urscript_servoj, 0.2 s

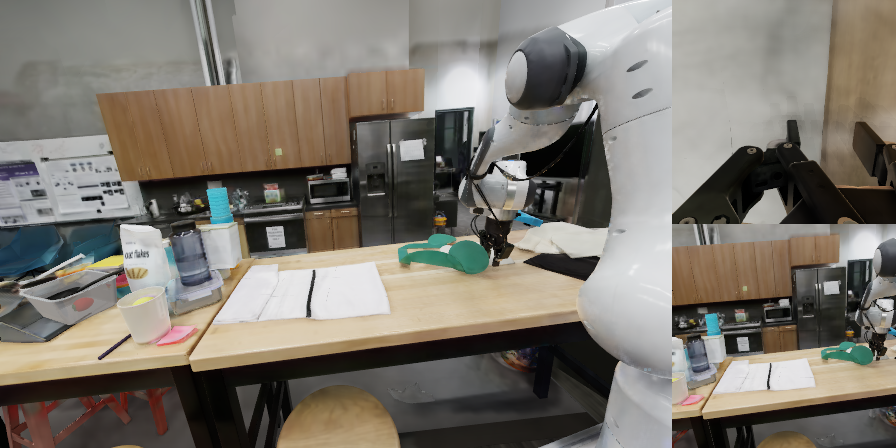R joints -5 16 -25 -123 18 144 -121, 517 -293 26, 13 -1 -99, -97 21 -13, 45. Camera -107 413 411, 94 -24 -25, -27 -96 -9
servoj([-0.0925, 0.2830, -0.4407, -2.1548, 0.3057, 2.5207, -2.1153])
rq_move(124)

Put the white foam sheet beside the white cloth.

servoj([-0.1035, 0.3201, -0.4245, -2.1567, 0.3344, 2.5764, -2.1405])
rq_move(135)
